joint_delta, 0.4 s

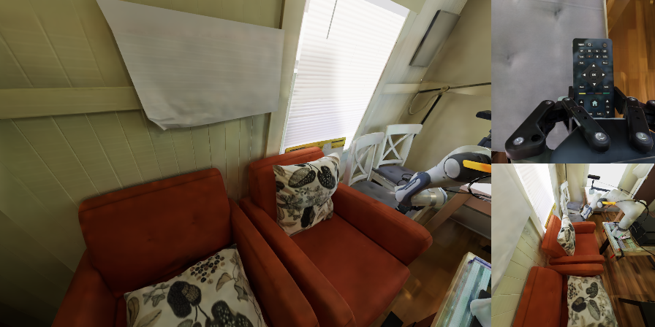R joints -47 78 -17 -78 -1 175 -133, 341 -667 -207, -1 -44 -90, -100 4 0, 55. Camera 256 663 548, 73 -45 -52, -50 -86 3

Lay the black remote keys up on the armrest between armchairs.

R501503497501500502501460
